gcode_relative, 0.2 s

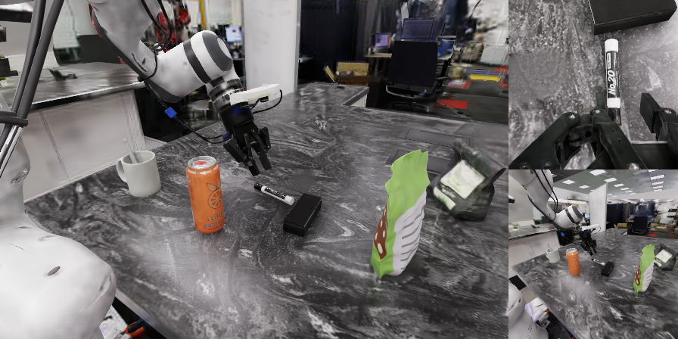R 498 56 71, -2 -56 -83, -100 3 0, 39. Camera 15 -350 397, 66 59 -47, 65 -76 -3

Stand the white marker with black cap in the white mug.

G91 G1 X0.0 Y0.3 Z-2.8 A0.0 B0.0 C0.0 S39.9
